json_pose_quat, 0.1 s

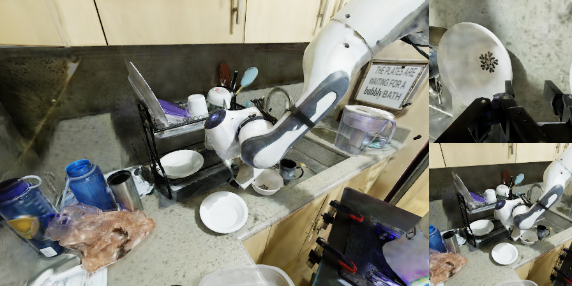R 497 80 254, -14 -43 -89, 25 86 -45, 38. Camera 277 528 725, 57 -64 -51, -75 -66 -1
{"arm": {"position": [0.497, 0.080, 0.254], "rotation": [0.039, -0.137, -0.963, 0.227], "gripper": 0.038}}

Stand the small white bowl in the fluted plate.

{"arm": {"position": [0.500, 0.078, 0.257], "rotation": [0.036, -0.142, -0.959, 0.241]}}
